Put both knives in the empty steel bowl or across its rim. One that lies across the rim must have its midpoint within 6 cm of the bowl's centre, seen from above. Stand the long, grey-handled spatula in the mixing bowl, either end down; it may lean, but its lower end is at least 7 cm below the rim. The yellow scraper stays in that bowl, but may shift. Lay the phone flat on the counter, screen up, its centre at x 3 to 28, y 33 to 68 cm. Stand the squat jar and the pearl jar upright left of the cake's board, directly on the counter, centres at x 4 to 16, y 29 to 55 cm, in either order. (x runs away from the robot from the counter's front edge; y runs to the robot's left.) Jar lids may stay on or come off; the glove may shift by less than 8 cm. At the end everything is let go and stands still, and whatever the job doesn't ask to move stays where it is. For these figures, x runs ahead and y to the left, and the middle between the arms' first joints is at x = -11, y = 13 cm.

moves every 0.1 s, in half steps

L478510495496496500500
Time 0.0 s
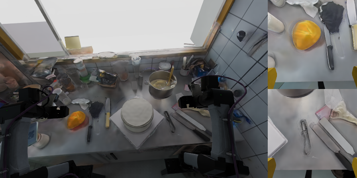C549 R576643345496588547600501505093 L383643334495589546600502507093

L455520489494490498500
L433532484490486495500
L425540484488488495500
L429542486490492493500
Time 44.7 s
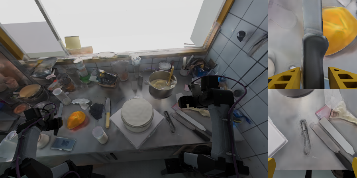C549 R576643345496588547600501505093 L360679334488587548598503520030

L456482530512518495490
L452484529512518495490
L434478534514516495490
L452484529514514495490
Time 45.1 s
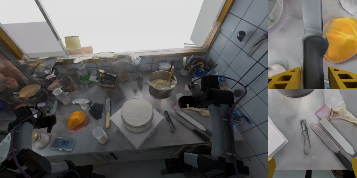C549 R576643345496588547600501505093 L350676337488585551598503518030

L454486531514516495490
L448488533516516493490
L428484540518514495490
L446492531516514495490
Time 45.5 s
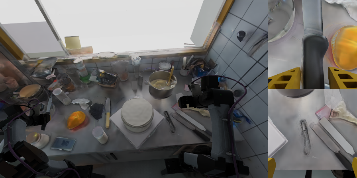C549 R576643345496588547600501505093 L339673340489583554598502517030

L448496531518516495490
L442500535520516495490
L422502542522514497490
L440504533518512497490
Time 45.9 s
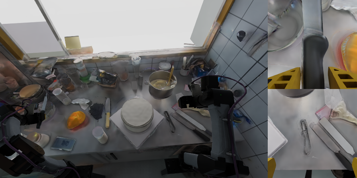C549 R576643345496588547600501505093 L330674343491581558599500516030

L442510535510514499490
L436512538502514498490
L420520540494514496490
L445528523492512492490
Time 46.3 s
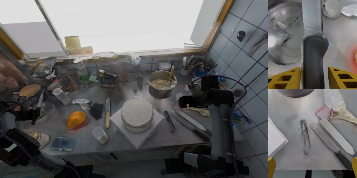C549 R576643345496588547600501505093 L318673350490581558599503513030

L451548509487510489490
L454558503481508489490
L433564510476508491490
L450560501482506491490
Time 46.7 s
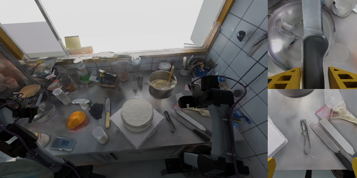C549 R576643345496588547600501505093 L309677354492585552599503510030

L456566496479506489490
L460566492475506487490
L462554498480506491490
L472564492485506489490
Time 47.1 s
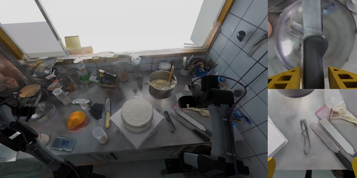C549 R576643345496588547600501505093 L301682357492589545599504509030

L487568485487504485490
L489556489491504487490
L482556493495504490490
L482556493497504490490
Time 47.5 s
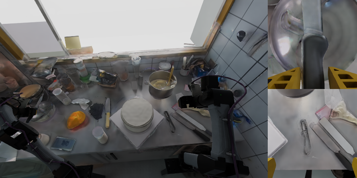C549 R576643345496588547600501505093 L299686357494591541600503509030

L480556495497504490490
L484554493497504490490
L488554491497504490490
L492552492499504490490
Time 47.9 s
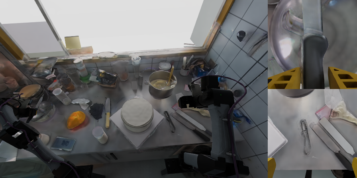C549 R576643345496588547600501505093 L297688357494591541600503508030

L492552494499504490490
L490556493499502490490
L488560495499502490490
L488554495500502492490
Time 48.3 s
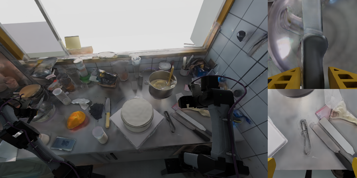C549 R576643345496588547600501505093 L297691357495592540600502508030

L488546495500502492490
L488542495502502494490
L490542495500502494490
L490542495500502494490
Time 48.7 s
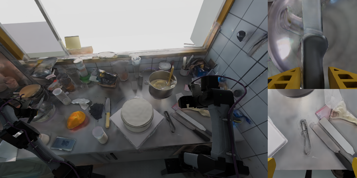C549 R576643345496588547600501505093 L297691358495591540600502508030

L490542493500502492490
L492540496500504492490
L498534498500504492490
L504514502504504494490
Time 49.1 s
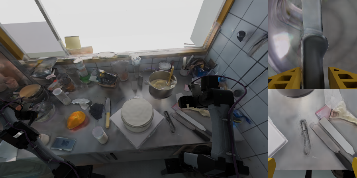C549 R576643345496588547600501505093 L295697356497592538600499508030

L508492508506504498490
L508490506
L508488504
L506488502
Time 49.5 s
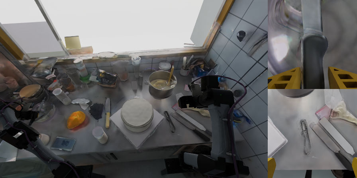C549 R576643345496588547600501505093 L295698356499592540600498507030

L504490502
L504490502
L504490500
L502490500
L502490498
L502490498
L502492498
L502492498
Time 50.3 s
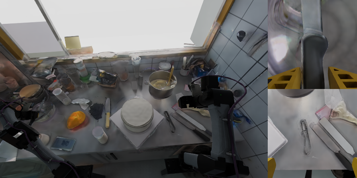C549 R576643345496588547600501505093 L295698357499592540600498507030

L500492500
L500492500
L500492500
L498492500
L498492500
L498492500500498502517
L498492500500500502517
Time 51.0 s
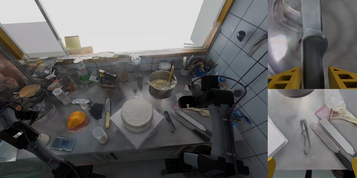C549 R576643345496588547600501505093 L296697356499592540600498507038

L498492500500498502516
L498496500
hold
hold
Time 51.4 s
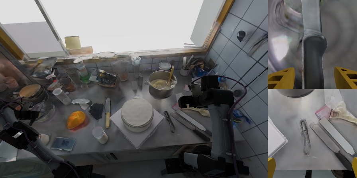C549 R576643345496588547600501505093 L296696356499591541600498507046

L499486484
L500472468
L503456454
L503448440
L512456431
